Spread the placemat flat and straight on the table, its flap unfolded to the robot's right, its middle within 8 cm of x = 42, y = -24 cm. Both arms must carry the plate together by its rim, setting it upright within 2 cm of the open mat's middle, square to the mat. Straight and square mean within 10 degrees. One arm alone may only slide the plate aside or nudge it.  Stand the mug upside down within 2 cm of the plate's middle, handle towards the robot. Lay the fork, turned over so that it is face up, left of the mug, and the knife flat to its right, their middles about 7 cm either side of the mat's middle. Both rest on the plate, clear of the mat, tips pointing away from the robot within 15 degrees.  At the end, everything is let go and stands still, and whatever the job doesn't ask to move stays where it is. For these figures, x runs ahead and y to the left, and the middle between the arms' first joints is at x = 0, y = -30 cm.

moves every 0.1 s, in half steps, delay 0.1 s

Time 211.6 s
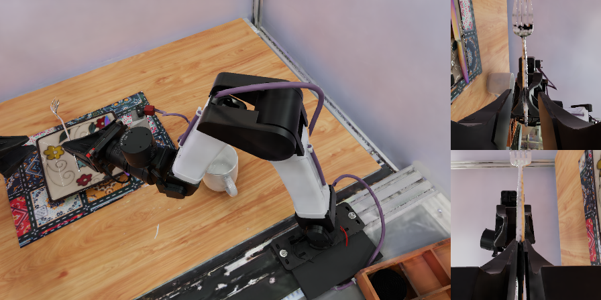C556 R414640349414503551503600499008 L397637348559513580513401507030

R482510508529502450493 L480516439478510532500
R475504513537502440493 L477516429474510536500
R469498515541502433493 L477514421474510540500
R472512514544502428493 L465514401466510554500
R475530512543502421493 L457516379459512567500
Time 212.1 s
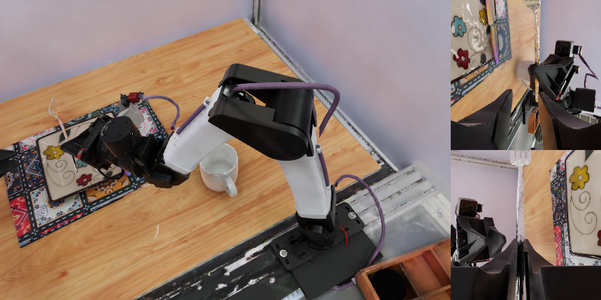C556 R411643351417519552531594515008 L391638339556535575536408516030

R477542508545504417493 L448518356452512581500
R477552508544504415493 L444518338448514588500
R472574510546506411493 L441520327443516592500
R472600510544506406493 L434518328441516596500
R472616510545508404493 L427514336442514594500
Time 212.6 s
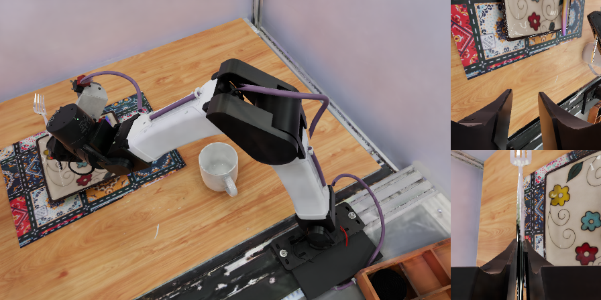C556 R404644352428536559563568537008 L380640316530573561576443532030

R472614510545508404493 L425512341443512592500
R470608509545508408493 L437514368452508572500
R473604508546508411493 L453520393457506554500
R491596509537508427493 L468518433470502529500
R511592508530508441493 L479518459479500514500
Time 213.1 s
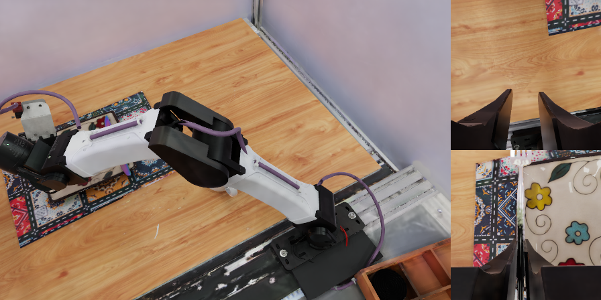C556 R392660353447549569585524547008 L369640293491591541594494533030

R531578510520508459493 L489512478486500504500
R528558511514508474493 L494508485491498500500
R518540510512506486493 L499508488492498498500
R512538507510506490493 L501508489495498497500
R512538507509506491493 L502508492495498497500
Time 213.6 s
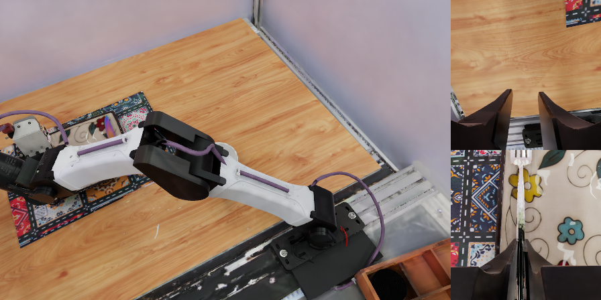C556 R393670353456552573587505549008 L367641290486592536595502533030

R513538505507506490493 L501508494
R513538505507506490493 L503506495
R513534505507508490493 L502506496
R513534505507508490493 L501506498
R513534505507508490493
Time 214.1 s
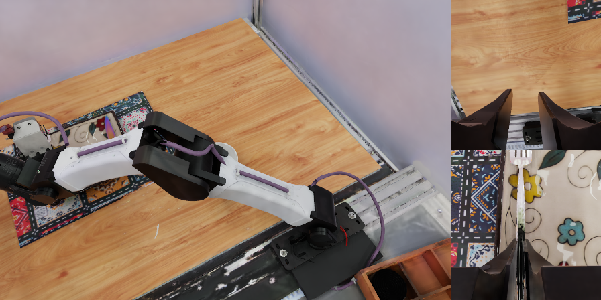C556 R393670354457552574587504549008 L367642289486593534594502533030

R511528501507506492493
R505512498504504497493
R500494496
R499494497
R500496500
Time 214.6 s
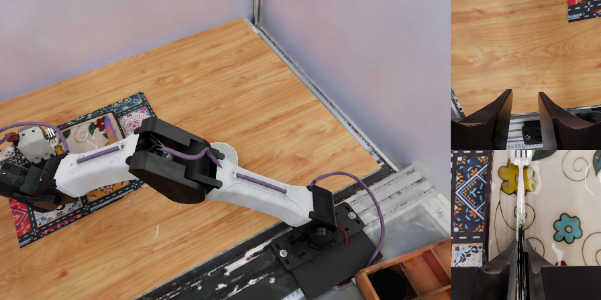C556 R395675354461551577589499546008 L367642289487593533594501533030

R500496500
hold
R500496500
R497496501
R497494501
R497496501
R497496501
R497496501
R497496501
R498496499
R497496501
R497496501
R497496501
R497496501
hold
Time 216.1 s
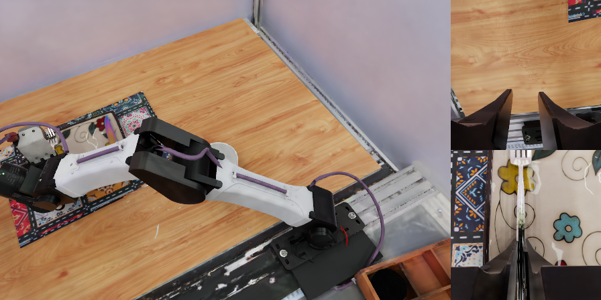C556 R395674354461551577589499546008 L367642289487593533594501533030

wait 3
R501504498
R502508496
R502508496500500500517
R502508496500500500517
R502508496500500500515
R502508496
R502508496
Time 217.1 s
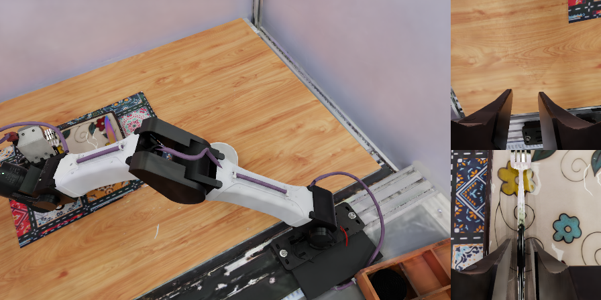C556 R395674354461551577589499546023 L367642289487593534594501533030

R502508496
R500496496
R500486496
R499472497
R499456497
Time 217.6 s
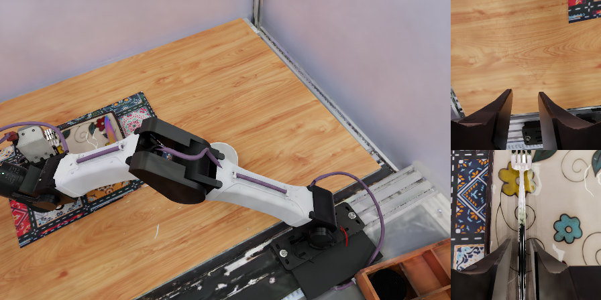C556 R395674354461550577589500546023 L367642289487593534594501533030

R507422495497498496500
R516394495
R563384493486498492500
R604374493473500490500
R643372493464500487505
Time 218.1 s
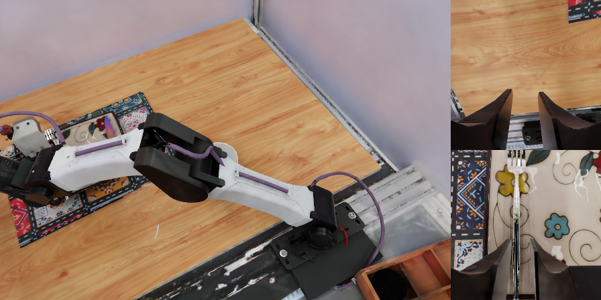C556 R398667353463554575589497546023 L367642289487593534594501533030

R662388495457502483505
R675424499453502477506
R683456494450502471500
R688482484447498464500
R691490478446498466500
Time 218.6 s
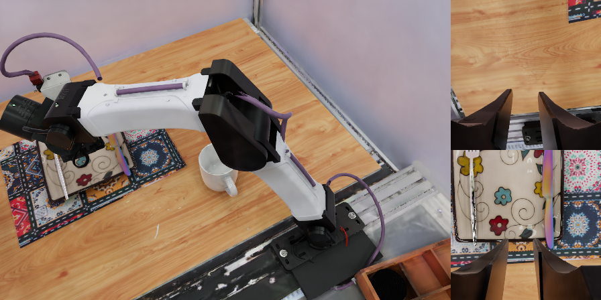C556 R425646354468572561590502544030 L367642289487593534594501533030

R693496475445498468500
R697502472445496468500
R693510471445496468500
R693518468445492468500
R673536466448490470500
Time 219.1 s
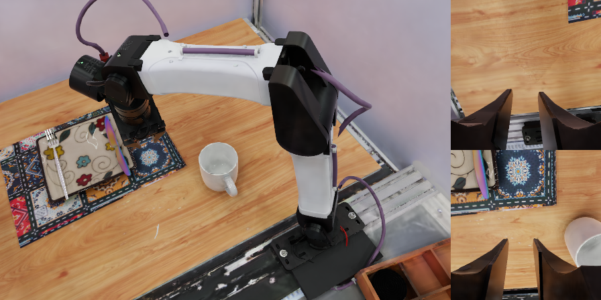C556 R459644353482591538592501540030 L367642289487593534594501533030

R655548466451488473500
R602554467464488483500
R557554470474488488500
R523532474485486494500
R507514483493488501500
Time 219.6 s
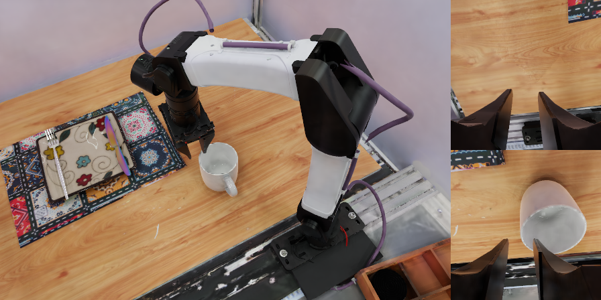C556 R481653351495598517592498539030 L367642289487593534594501533030

R504504488495492502500
R507504488496492500500
R509502487494494499500
R511502488495494497500
R511500488495494497500
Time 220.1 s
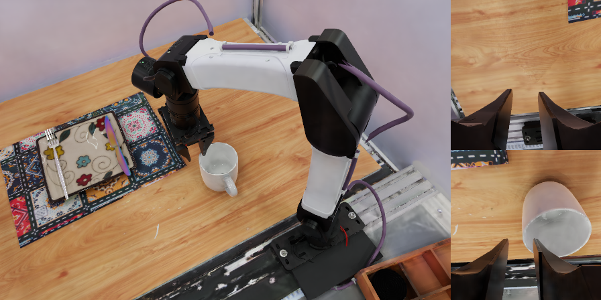C556 R481654350493598516591500541030 L367642289487593534594501533030

R509498491
R508498493
R507498495
R506500497
R505500498
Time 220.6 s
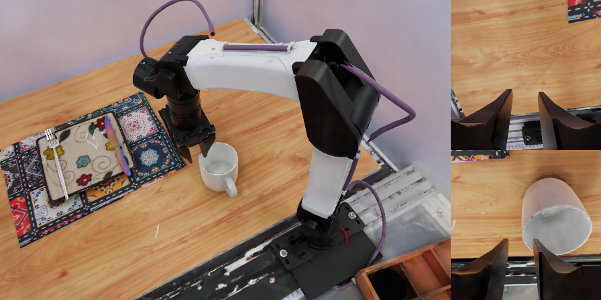C556 R481654349493599514590500544030 L367642289487593534594501533030

hold
hold
hold
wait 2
R503510495 L511500508505498491505
R505520487502502501500 L522500514510498482505
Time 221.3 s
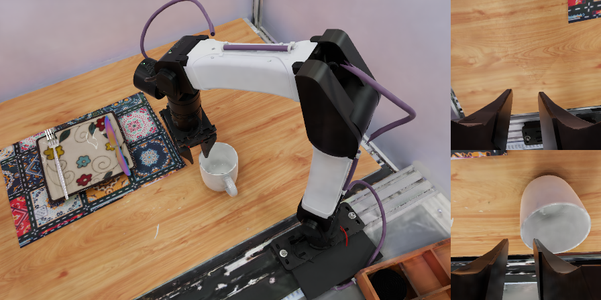C556 R482654349494599514590499544030 L367642289487593534594501533031

R504536484 L552498535520494459505
R496542486503504504500 L577498551529492438500
R486546497505504507500 L603498567538490418500
R481548506505506507500 L617494577544488406500
R479544509505506507500 L627492580546486398505
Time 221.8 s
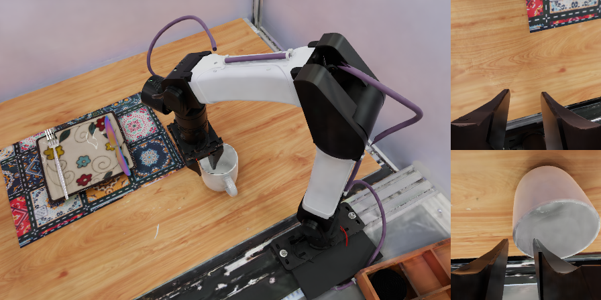C556 R486661345497599512590497544030 L377642296509588547590472535036

R476538510505504507500 L629488586550486395505
R478528511505504507500 L618480589550486400505
R482522508504504505500 L612472590552488403500
R483516507 L594464583548492419500
R485514506 L576456573546494432500
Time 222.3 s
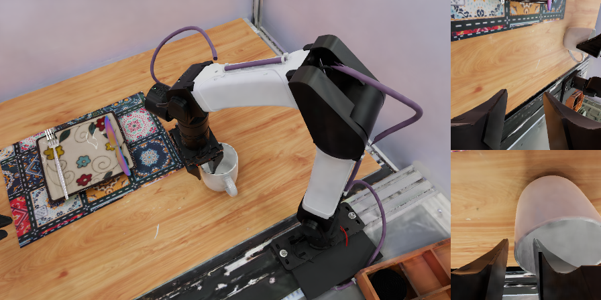C556 R485666346494599513590499544030 L399646308546558568552421532041

R488512505502504501492 L554446564542494448500
R489512503502504501492 L543446555538496459500
R492512502500504500484 L540450549534498466500
R495512502501502498489 L537454545532500470500
R499508502501502498480 L537458545530500473500
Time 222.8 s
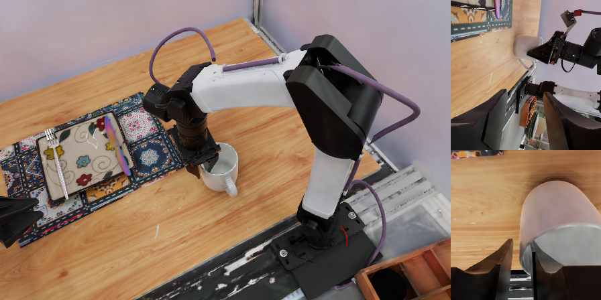C556 R483667346493599514590500543016 L410644317555529578523405520041

R501504503501500498487 L537462545528500474500
R499502502500500500494 L542464552526498473500
R500502500500500500494 L546464559527496476500
R502500501500500500494 L554462581526494482500
R502500501 L561458601525490488500
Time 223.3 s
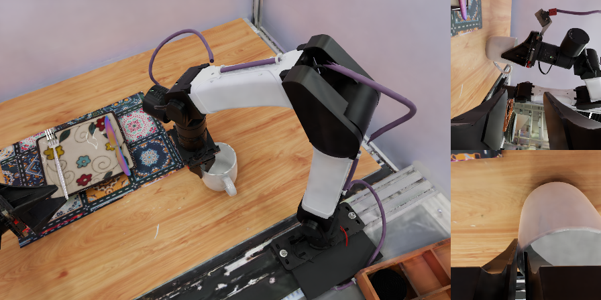C556 R483667346494599514591500542007 L419644324560513579504401513041

L550456597522490494500
R500502500 L532454592522488498500
R500502500 L506460565518484501500
L496472541513486500500
L496480525511490501500
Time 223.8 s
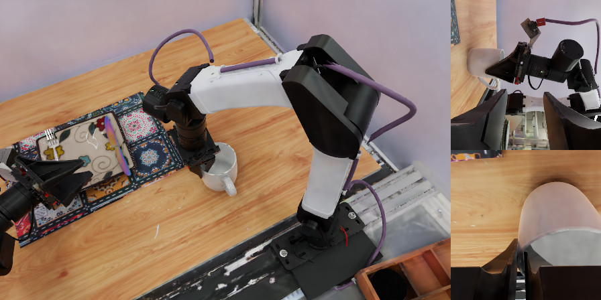C556 R483667346493599514591500542007 L428641336560506580500400507041

L498482520508494502500
L501484519508496502500
L502484517508496502500
L500486516508496502500
L499490511506498501500
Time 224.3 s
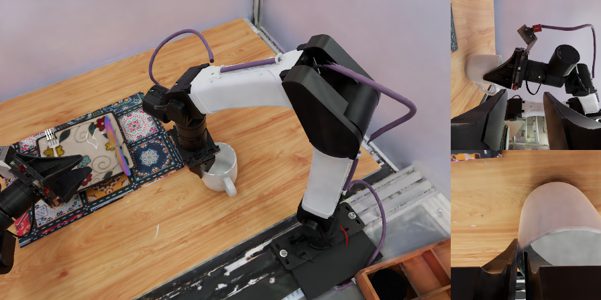C556 R483667346493599514591500542007 L428640338558504582500400505041

L499496506
hold
hold
hold
hold
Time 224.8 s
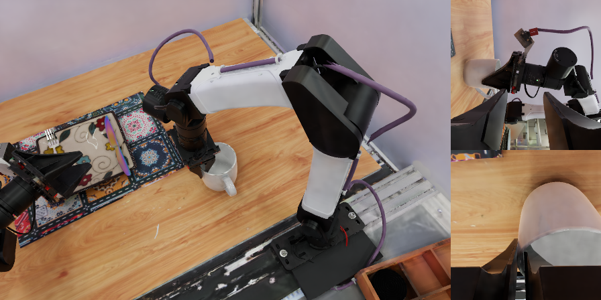C556 R483667346493599514591500542007 L428639340557502582501400503041

hold
R502490501
R502478501
R504462502
R505446503
R506420506
R505396507
R490376518497498514494
R484368521494498524494
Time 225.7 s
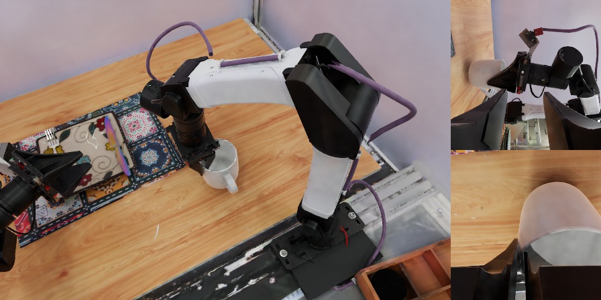C556 R483662346495599513591499542007 L428639340557502582501400503041

R469382529484498542494
R454396530477496556494
R442412528470492568494
R423414529470490577494
R405412533472488585494
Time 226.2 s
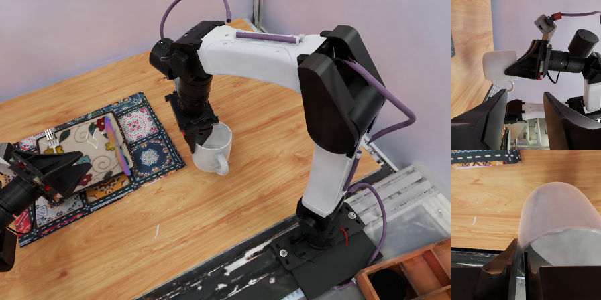C556 R479652353477597502591521535007 L428639340557502582501400503041

R394412536473486588494
R389412538474486590494
R388410539473486592494
R388400539473488597494
R390392540473490599494
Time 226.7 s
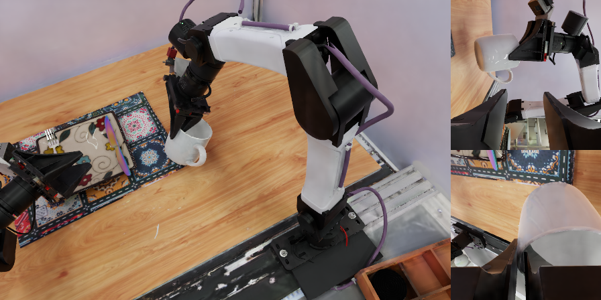C556 R466649360443581485576559526007 L428639340557502582501400503041

R391386541473492599494
R398382538471490600494
R410388528472488594494
R424392523471486587494
R432392516478484579494
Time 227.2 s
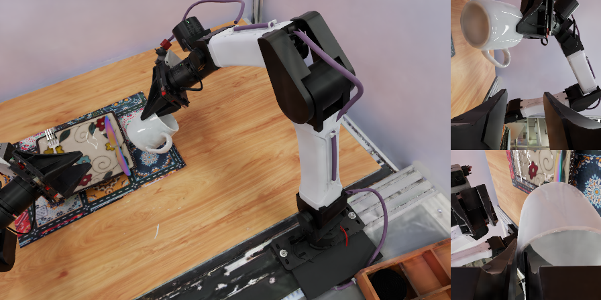C556 R449645369414547479546588510007 L428639340557502582501400503041

R441386513484484576494
R438386505490482569494
R437388495494482565494
R431396472501480553494
R427402454507480542494
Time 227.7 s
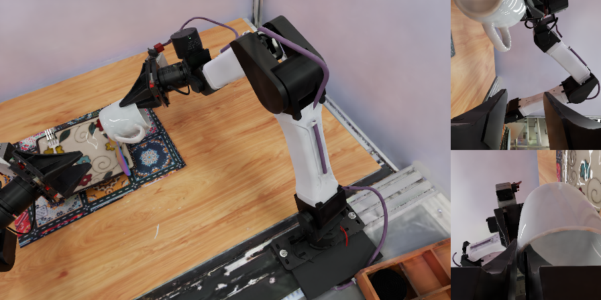C556 R436641375404516478518598493007 L428639340557502582501400503041

R438404451511482533494
R443406462514486528494
R461410488518494526494
R475414505519498524494
R487420511519498524494
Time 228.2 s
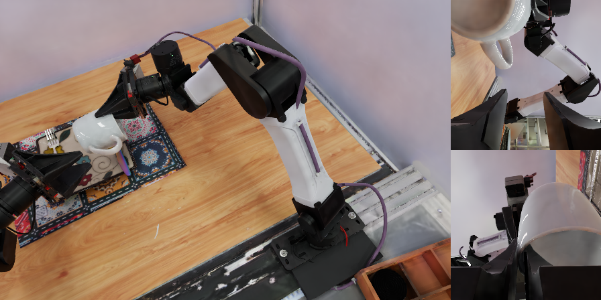C556 R426639366405508470511599490007 L428639340557502582501400503041

R490422510518498521494
R491422509518496521494
R491422509518496521494
R493428508516496520494
R499444502514496517494
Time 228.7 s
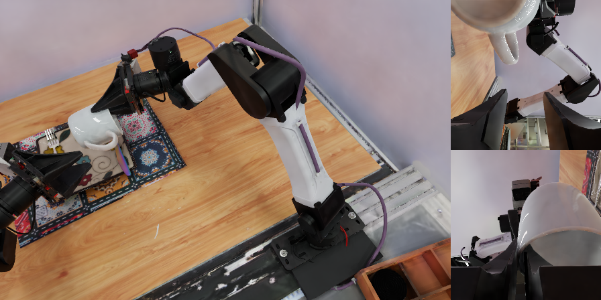C556 R424635367404505472507599493007 L428639340557502582501400503041

R504464497509496509494
R506478494504496505494
R505484498
R503484499
R502484501
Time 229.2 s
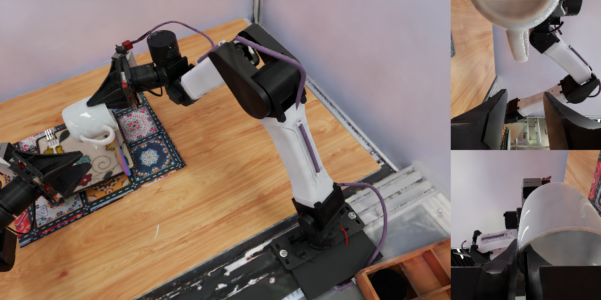C556 R424631367405502469503600496007 L428639340557502582501400503041

R500486500
R502488501
R502490501
R499496502
hold
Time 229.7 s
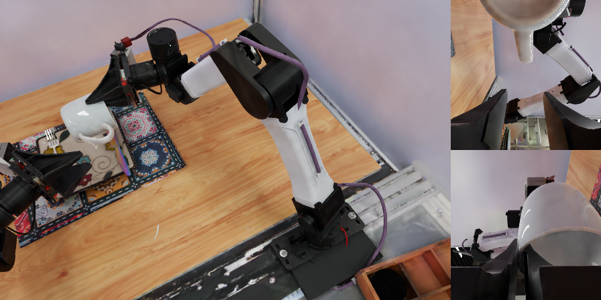C556 R424629367405501469501600498007 L428639340557502582501400503041

R499504502
R499506502
R499506502
R499506502
R499506502
R499506502
R500506500
R500506500 L510498515
R500506500 L519496528
R500506500 L531494548
R500506500 L533494561
R500506500 L530498562
